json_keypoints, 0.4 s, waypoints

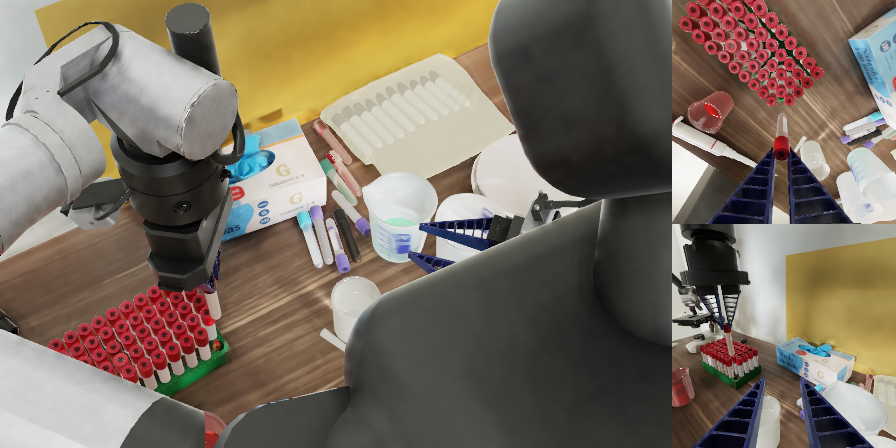R 307 -63 173, 74 67 0, 67 -74 0, 36. L 362 155 177, 0 -1 -100, 80 -61 1, 14. Camera -130 260 977, 51 -26 -82, -45 -89 0
{"right": {"points": [218.0, -143.3, 172.3, 288.0, -41.9, 172.6, 325.6, -83.4, 172.5]}, "left": {"points": [361.5, 156.0, 297.1, 375.3, 144.8, 177.2, 348.4, 165.3, 177.0]}}

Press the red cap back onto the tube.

{"right": {"points": [218.0, -143.2, 172.4, 288.1, -41.9, 172.7, 325.7, -83.4, 172.6]}, "left": {"points": [361.4, 158.7, 290.4, 369.6, 152.8, 170.4, 353.5, 164.6, 170.4]}}
